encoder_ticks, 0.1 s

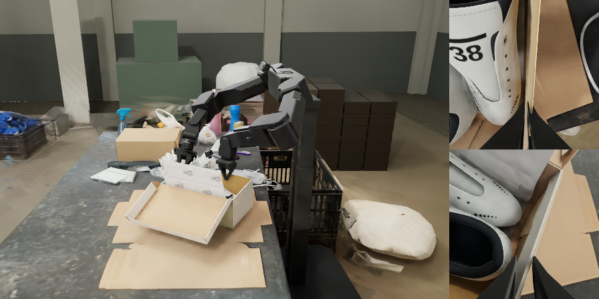R joints -70 -6 94 -59 -59 10 36, 499 226 127, 28 60 -75, 96 -18 21, 17. L joints 65 -68 -96 122 75 26 -65, 306 286 112, 6 -4 -100, -54 -84 0, 3. Camera 484 1844 811, -10 -93 -34, -99 11 0
1254,1984,3113,1379,1382,2158,2454,17,2785,1279,960,3439,2900,2339,1308,3

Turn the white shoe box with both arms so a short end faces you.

1240,1977,3136,1434,1422,2255,2379,14,2743,1326,999,3506,2902,2515,1326,0
